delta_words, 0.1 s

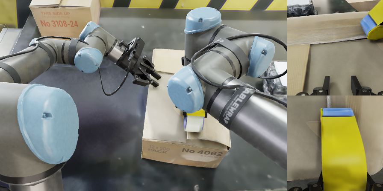R 180 596 376, 15 98 -16, 98 -17 -11, 56. L 71 675 574, 80 57 -20, -24 0 -97, 36. Camera 855, 3 80 60, 100 -3 0

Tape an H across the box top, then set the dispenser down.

R left 1 down 1 near 16 tipnear 1 close 40 L right 0 tipaway 0 open 1
